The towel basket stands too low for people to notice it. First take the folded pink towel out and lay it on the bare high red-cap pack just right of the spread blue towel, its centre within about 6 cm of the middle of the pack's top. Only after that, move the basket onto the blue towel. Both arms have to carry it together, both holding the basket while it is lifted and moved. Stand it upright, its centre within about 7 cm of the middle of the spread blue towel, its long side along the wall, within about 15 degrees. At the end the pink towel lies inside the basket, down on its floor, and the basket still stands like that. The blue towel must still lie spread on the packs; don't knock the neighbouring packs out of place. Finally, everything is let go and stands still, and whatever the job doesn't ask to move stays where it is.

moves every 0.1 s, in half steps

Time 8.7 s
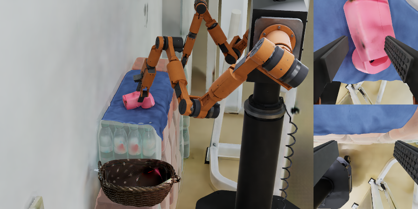C528 R529750794475597504516501599073e593731805 L482746725475589539487457590051e530708630

R489480486504496497500 L508472488
R474460464508490497500 L512450463500504500507
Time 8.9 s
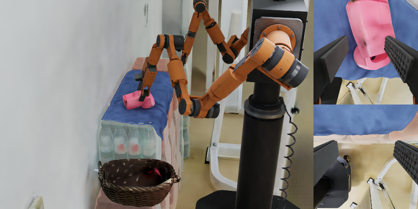C528 R528747791476597505514498599073e588729804 L483743722476589539488458590051e529708629

R462444446510484496500 L512434441500506498507e455482453
R447444426511482494500 L490460406497516496506e441484417
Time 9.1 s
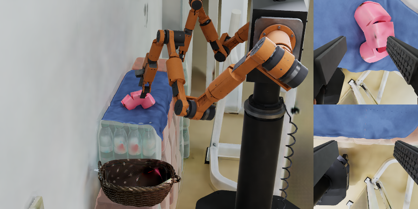C528 R524742785478597507508494600073e577725800 L484736715478589540491457590056e525707623

R439450413513480494500e385444455 L471486379497526494500
R433460404511480496500e400446446 L463500368497526492500
